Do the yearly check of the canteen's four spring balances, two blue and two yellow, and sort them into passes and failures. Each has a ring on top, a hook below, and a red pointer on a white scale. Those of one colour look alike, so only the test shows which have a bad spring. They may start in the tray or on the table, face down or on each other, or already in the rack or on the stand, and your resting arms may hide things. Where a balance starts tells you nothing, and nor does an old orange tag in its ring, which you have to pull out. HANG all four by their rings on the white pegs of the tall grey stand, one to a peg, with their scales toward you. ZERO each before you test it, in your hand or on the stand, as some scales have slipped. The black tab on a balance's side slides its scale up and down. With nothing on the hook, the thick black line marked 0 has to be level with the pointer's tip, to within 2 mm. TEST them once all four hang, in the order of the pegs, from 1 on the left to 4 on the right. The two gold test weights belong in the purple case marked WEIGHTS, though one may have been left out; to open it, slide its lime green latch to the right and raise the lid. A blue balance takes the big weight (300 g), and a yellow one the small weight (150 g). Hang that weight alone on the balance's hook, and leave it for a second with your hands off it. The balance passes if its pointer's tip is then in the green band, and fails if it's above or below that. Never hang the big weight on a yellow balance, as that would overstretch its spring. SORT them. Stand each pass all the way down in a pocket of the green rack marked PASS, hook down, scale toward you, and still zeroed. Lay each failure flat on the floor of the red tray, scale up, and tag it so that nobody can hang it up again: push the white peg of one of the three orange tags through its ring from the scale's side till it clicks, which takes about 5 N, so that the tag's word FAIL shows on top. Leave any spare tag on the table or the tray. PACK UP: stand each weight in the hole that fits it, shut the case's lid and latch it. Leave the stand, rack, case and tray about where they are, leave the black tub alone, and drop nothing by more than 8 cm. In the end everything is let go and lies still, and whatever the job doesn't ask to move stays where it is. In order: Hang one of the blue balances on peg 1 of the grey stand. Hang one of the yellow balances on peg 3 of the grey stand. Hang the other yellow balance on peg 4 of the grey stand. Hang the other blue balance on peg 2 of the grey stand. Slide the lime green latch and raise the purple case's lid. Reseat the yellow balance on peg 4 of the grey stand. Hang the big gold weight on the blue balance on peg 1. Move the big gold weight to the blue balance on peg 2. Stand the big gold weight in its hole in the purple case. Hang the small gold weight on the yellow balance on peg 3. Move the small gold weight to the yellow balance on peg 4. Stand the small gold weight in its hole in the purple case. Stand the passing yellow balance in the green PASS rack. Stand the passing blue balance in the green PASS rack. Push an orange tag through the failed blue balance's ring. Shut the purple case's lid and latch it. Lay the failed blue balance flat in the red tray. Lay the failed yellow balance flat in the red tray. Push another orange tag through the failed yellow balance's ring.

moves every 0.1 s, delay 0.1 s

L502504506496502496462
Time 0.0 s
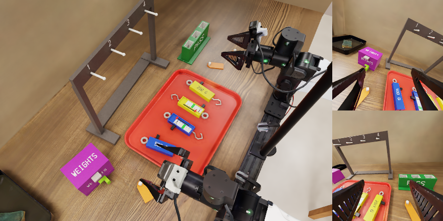C560 R551650402408504538539512592093 L489653301414510550544464582094

L505507512492504491462
L507508518488505487483
L506501518486505488500
L505500518485504488500
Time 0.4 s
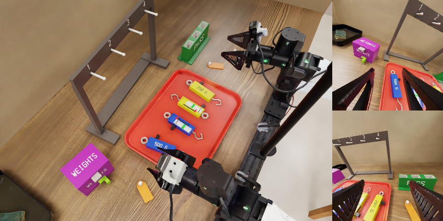C560 R551650402408504538539512592093 L492659306421528554545466583057

L505502518485504488500
L505501519485504489500
L505501520486503488500
L505500522486503488500
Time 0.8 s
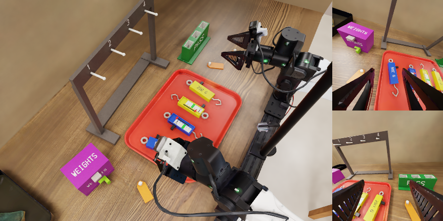C560 R551650402408504538539512592093 L496663313433552553547475584057

L505500523487503488500
L505500524488503488500
L506501526488503488500
L507503528487503488500
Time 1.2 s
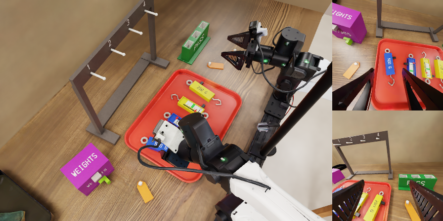C560 R551650402408504538539512592093 L500668320449573545550483585057

L508504529487504487500
L508504529487504487500
L510504531488504487500
L513506533489505486500
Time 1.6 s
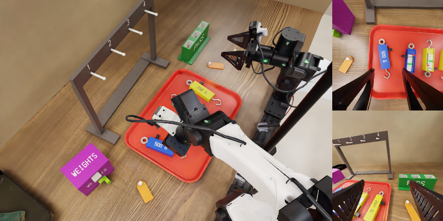C560 R551650402408504538538512592093 L504672328465589529552493585057

L514507534489505485500
L515508534488505484500
L516509535488505483500
L515510533490505485500
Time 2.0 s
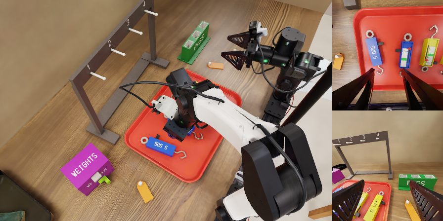C560 R551650402408504538538512592093 L509676336483598512557500582057

L514510529493504488500
L512508524495503490500
L510506520496502492500
L508506516499501495500
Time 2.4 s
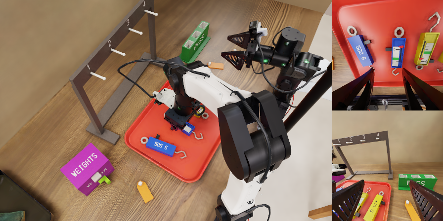C560 R551650402408504538538512592093 L512680343495600501560502580057

L507507512
L506507510
L506508509
L506509509
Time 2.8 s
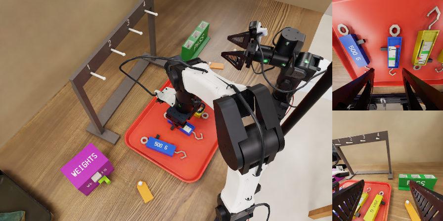C560 R551650402408504538538512592093 L514682346498600499561502579057

L506510508
L505509506
L504508503
L503506501
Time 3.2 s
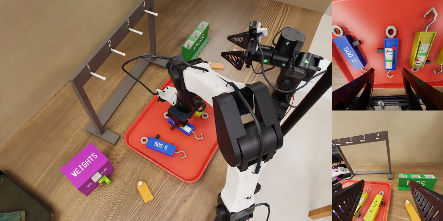C560 R551650402408504538538512592093 L515683347498600500561501579057

L503506501
L503506501
L503506501
L503505500
L503503500
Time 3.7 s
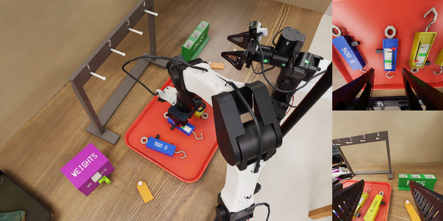C560 R551650402408504538538512592093 L515684348498600501561501579057

L502502499
hold
hold
hold
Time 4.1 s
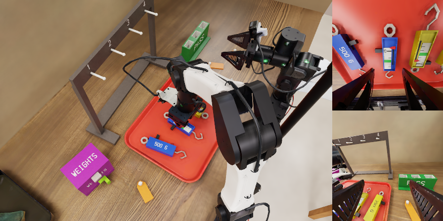C560 R551650402408504538538512592093 L516685348499600500561501579057

hold
R499503499497500495462 L503514496498500499500
R497507498494501490462 L505529492496500498500
R498501499495501492483 L506525491495500498500
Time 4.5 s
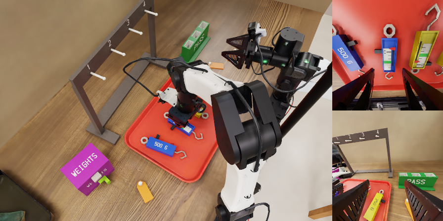C560 R551654402408510537538512592065 L516687348499600500561500579057

R498492501496503493500 L505524494496501499500
R498493501493504489500 L502522500
R496497500491504485500 L501522499
R496496501490505485500 L501518495
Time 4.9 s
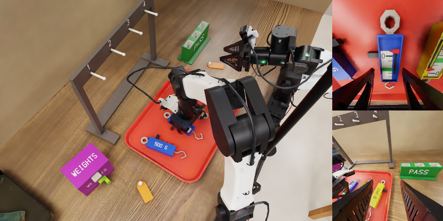C560 R550659399411530534540514591056 L517696346500600497561502579057

R495496501491506486500 L498506502501500500500
R495496501490506485500 L496500508502500501500
R494496501490506485500 L496500508
R493495501491506486500 L497500505
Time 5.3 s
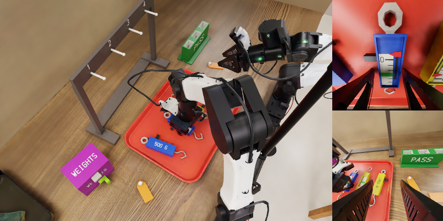C560 R550664397424558530546515588056 L517698347500600498562502579057

R491495499491506487500 L497500505
R491496498491506486500 L497500505
R490496498491506486500 L497500505
R489497497491506486500 L497500505
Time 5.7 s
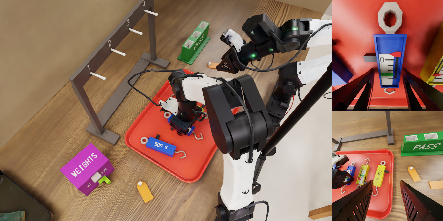C560 R549668395441577523551514585056 L517698347500600498562502579057

R488498497491506486500 L497500505
R488499496491506485500 L497500505
R487499495491505486500 L497500505501500501469
R486500493490505486500 L497500505501500501469
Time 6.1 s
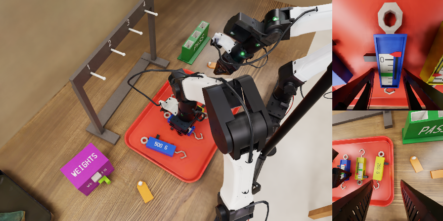C560 R548671393460590517557511581056 L518698347501600498562501579048

R486500493491504488500 L495485506502500502486
R486499493492504490500 L493470509503500503490
R487499493493503491500 L491457514506500504490
R488497495495503495500 L491461516508500504490
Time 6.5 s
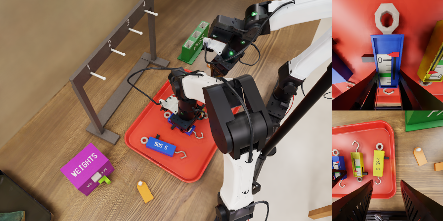C560 R547674391481598508562506578056 L518695348502600497562501579036

R488498494494503494500 L486455514512499510490
R488500492492503490500 L481449510513499514490
R487501493493503491500 L481452506512499514490
R486503492492503490500 L478456503512498517490
